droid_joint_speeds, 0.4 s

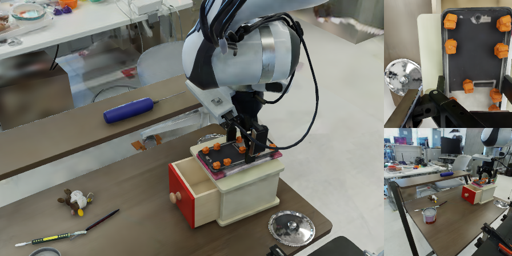R joints -11 34 -7 -112 6 145 73, 576 -192 135, -3 1 -100, 100 -8 -3, 74. Camera 23 259 732, 68 -41 -60, -51 -86 0

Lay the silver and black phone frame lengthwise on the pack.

[0.00, 0.00, 0.00, 0.00, 0.00, 0.00, 0.00, 0.29]
